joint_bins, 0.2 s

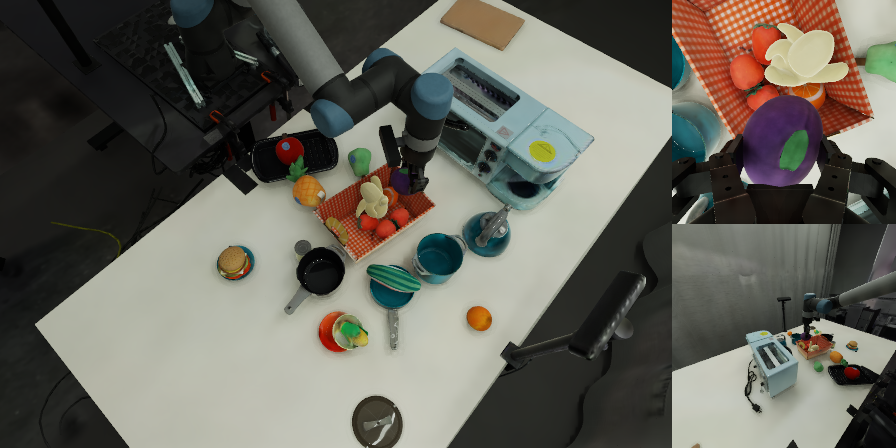R joints -189 -53 80 -117 -90 119, 718 27 191, 0 1 -100, -79 61 1, 55. Camera 963 -518 1066, -30 34 -89, 75 67 0

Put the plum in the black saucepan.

127 128 128 128 128 127 45
